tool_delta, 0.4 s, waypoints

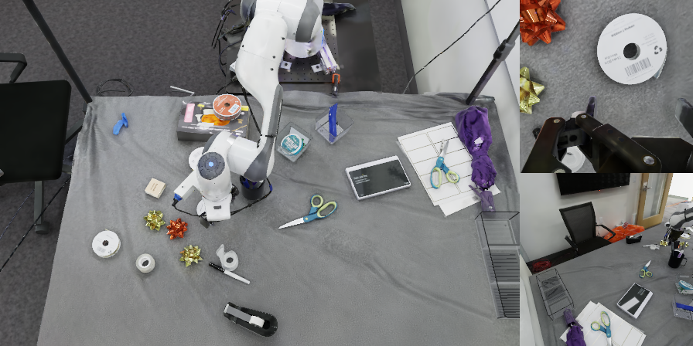R -106 1324 514, 0 100 1, 64 -1 77, 88. Camera 1381, 1 90 45, 100 -1 0

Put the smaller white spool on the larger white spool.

R515496549501500500500
